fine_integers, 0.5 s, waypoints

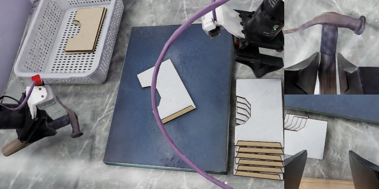R 378 -197 104, -8 49 -87, 99 13 -2, 73. L 223 290 79, 34 -46 -82, -84 -54 -4, 30. Camera -19 -189 717, 43 33 -84, 13 -95 -30
37794,-19741,10446,-17872,-20313,-4529,7259,22290,29043,7866,24323,-13416,7904,3030

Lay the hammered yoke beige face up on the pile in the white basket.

37793,-19741,10446,-17872,-20313,-4530,7164,24102,21191,11305,25403,-15086,11149,0
